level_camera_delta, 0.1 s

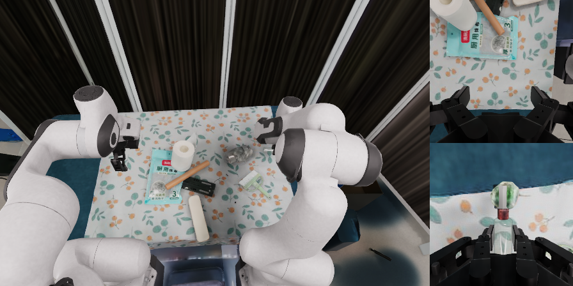R 312 1016 638, 3 100 -1, -3 -1 -100, 25. L -291 789 452, 1 100 2, 5 2 -100, 85. Camera 1104, 2 83 55, 100 -3 0

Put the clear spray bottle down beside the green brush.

R499513432501486503476
